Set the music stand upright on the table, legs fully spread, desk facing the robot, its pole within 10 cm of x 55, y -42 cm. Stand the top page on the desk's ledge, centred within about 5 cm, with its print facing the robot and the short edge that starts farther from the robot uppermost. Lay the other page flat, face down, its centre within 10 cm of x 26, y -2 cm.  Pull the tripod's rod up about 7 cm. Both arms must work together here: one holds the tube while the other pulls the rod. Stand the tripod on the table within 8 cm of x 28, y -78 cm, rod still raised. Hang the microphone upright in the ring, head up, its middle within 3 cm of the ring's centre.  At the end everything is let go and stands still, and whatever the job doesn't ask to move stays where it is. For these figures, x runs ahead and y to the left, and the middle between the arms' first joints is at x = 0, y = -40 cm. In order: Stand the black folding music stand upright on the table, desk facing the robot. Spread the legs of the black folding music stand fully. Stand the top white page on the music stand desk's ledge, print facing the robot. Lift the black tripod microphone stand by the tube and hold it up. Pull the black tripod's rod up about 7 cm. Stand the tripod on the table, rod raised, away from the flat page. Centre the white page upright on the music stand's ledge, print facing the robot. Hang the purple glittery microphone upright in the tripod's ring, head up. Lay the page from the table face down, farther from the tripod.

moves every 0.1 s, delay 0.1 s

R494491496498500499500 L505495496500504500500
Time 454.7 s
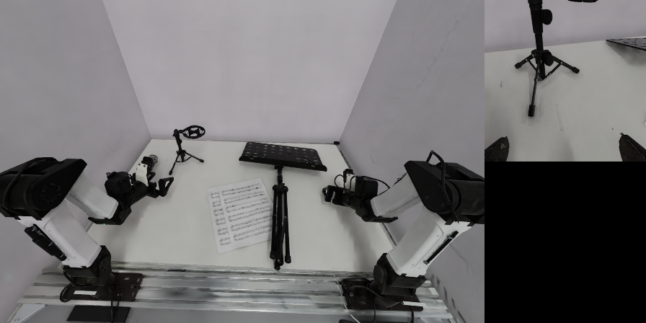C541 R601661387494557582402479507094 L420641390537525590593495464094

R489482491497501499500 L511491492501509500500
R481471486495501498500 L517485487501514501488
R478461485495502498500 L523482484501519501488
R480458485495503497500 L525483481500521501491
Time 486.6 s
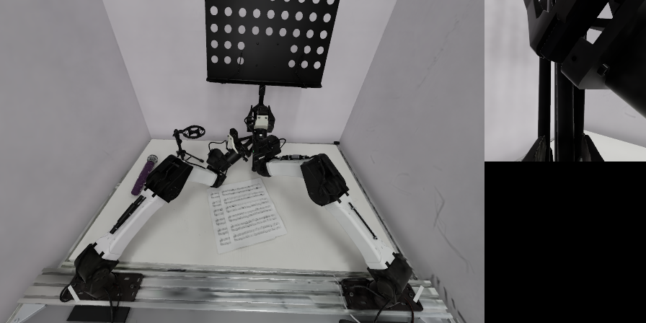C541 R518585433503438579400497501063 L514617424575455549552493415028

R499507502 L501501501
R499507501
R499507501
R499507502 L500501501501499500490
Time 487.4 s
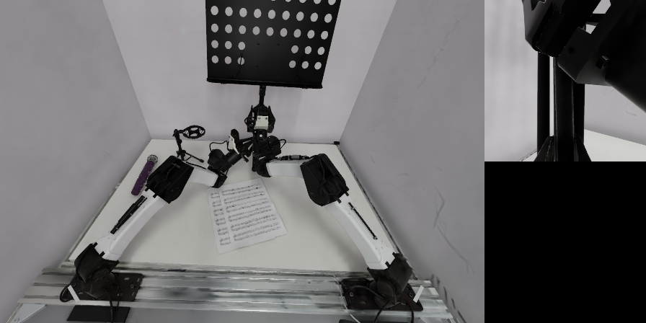C541 R518585433503438578400497501063 L515618424575455548552495415018

R498506502
R498506502 L499500501500500500491
R498505502 L499500501500500500491
R499505502 L499500501500499500495
R497505502
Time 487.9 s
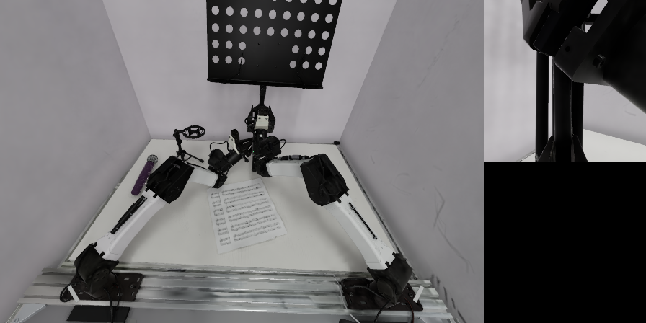C541 R519585433504438578400496502063 L515618424575455548552495415013

R497505502
R497505502
R497505502 L500500500500500500488
R497505502
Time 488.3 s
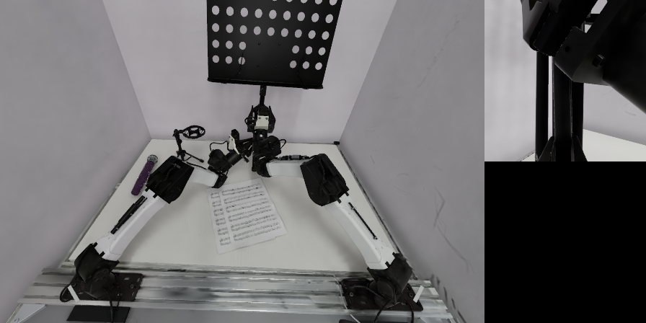C541 R519585433504438578400496502063 L515618424575455548552495415013

R497505502
R497505502
R497505502
R496505502 L498500499
R496505502 L496499498
R496505502 L494499497
R496505502 L492499496
R497505502 L491499495
R499505503 L490499495
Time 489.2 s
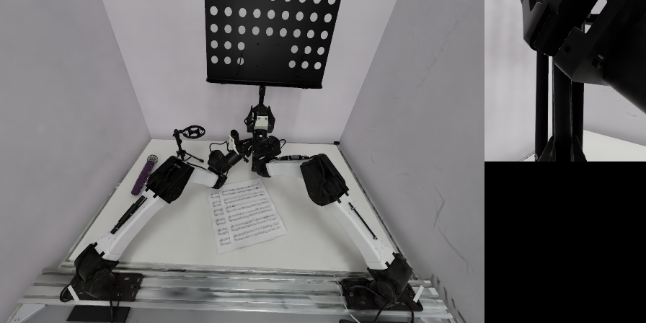C541 R517585432502437578400498501063 L514618423574453549553495415013

R500505503 L492499497
R502504503 L494499497
R504504504 L496499498
R504504504 L496499498
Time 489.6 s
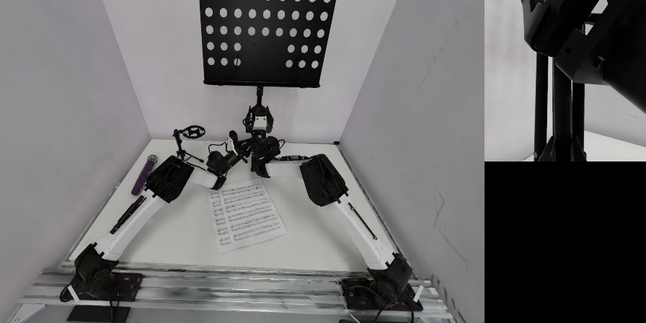C541 R516585432500437578400499500063 L513618423573453550554494416013

R504504504 L496498498
R504504504 L496499498
R505504504 L496499498
R505504504 L498498498
R506504505 L498498499
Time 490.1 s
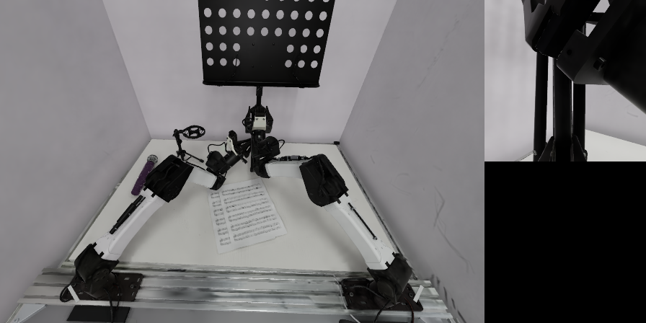C541 R516585432500437578400500500063 L512618423573454550554494416013

R506504505 L499498499
R506504505 L500498499
R507504505
R507504505
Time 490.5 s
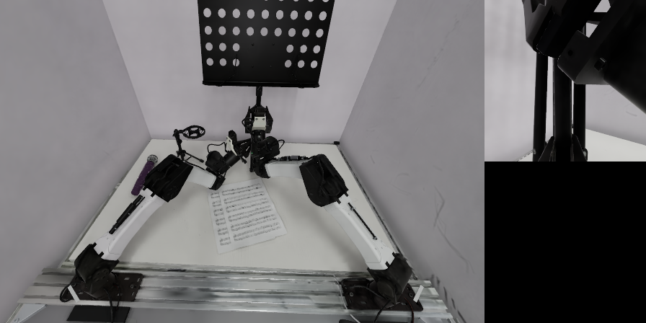C541 R516585432500437578400500500063 L512618423574455550553494415013

R507504505
R507504505 L500498499
R507504505
R507504505
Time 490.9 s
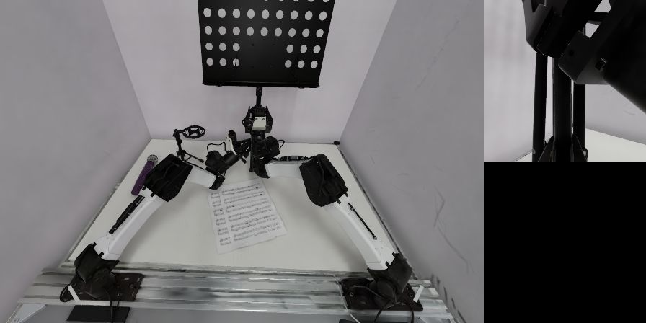C541 R516585432500437578400500500063 L512618423575455549552494415013

R507504505
R507504505
R504504504
R502504502
R501504501
R500504501
R500504501499500502531
R500504501499500502531
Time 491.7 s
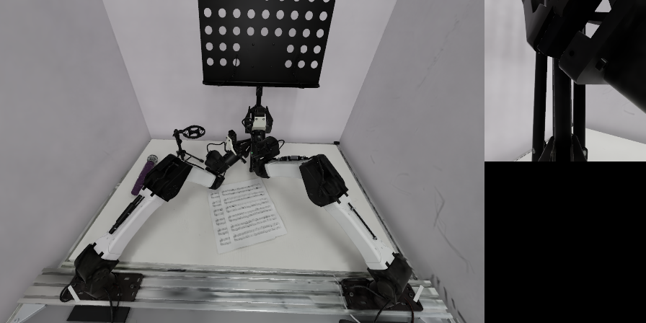C541 R514589432499440580400502500080 L512618423575455549552494415013

R502502501500500502525
R510482497504500505500 L502498499
R517462493509500509500 L504498497
R517461493509501509500 L504498497
